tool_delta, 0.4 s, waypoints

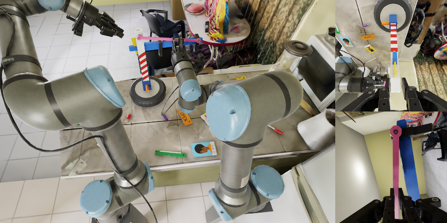R 18 556 764, -17 0 99, -20 98 -3, 11. L -219 507 763, 72 68 12, -17 1 99, 27. Camera 945, -2 83 56, 100 3 0

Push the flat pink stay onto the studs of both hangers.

R501500504499500500489 L500500499500500500499
